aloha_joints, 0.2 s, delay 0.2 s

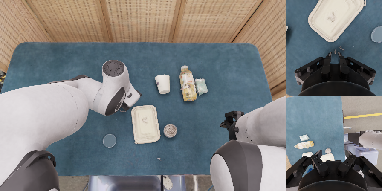R joints -1 -40 0 -153 0 113 46, 335 -254 309, 1 0 -100, -100 3 -1, 85. L joints -9 25 -6 -127 5 152 63, 526 99 35, -1 0 -100, -79 61 0, 22. Camera 250 -12 859, 36 2 -93, 8 -100 1
[-0.163, 0.444, -0.104, -2.221, 0.092, 2.656, 1.102, 0.26, -0.017, -0.702, 0.006, -2.673, 0.007, 1.981, 0.801, 1.00]

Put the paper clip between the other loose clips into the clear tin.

[-0.175, 0.461, -0.098, -2.230, 0.102, 2.688, 1.085, 0.26, -0.017, -0.702, 0.006, -2.673, 0.007, 1.981, 0.801, 1.00]
